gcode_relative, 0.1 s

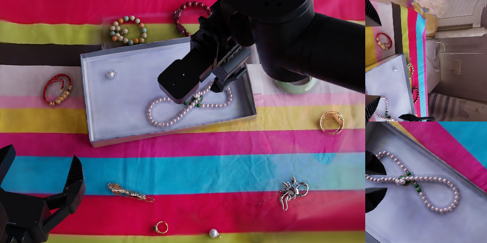R 517 -43 37, 5 6 -100, 70 71 7, 19. L 362 215 138, 94 -18 -29, -19 -98 2, 94. Camera 145 7 851, 34 0 -94, -1 -100 -1

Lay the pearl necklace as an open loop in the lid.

T1 G91 G1 X-0.4 Y0.2 Z-2.0 A0.0 B0.0 C0.0 S19.9
